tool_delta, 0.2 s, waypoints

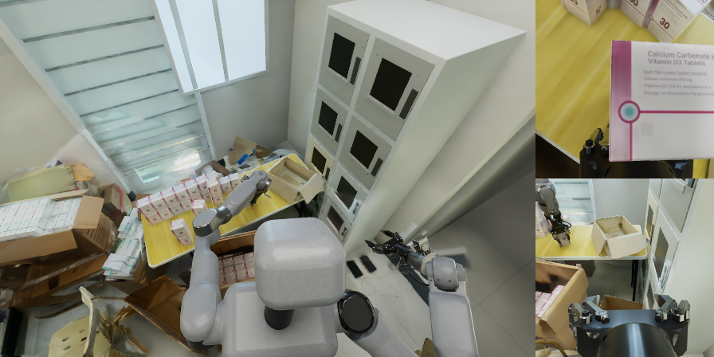R 432 948 453, -37 60 71, 88 0 47, 88. L -102 1189 787, -15 97 19, 47 -10 88, 41. Camera 1212, -1 77 63, 100 2 0

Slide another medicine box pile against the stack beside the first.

L523500505500500499499
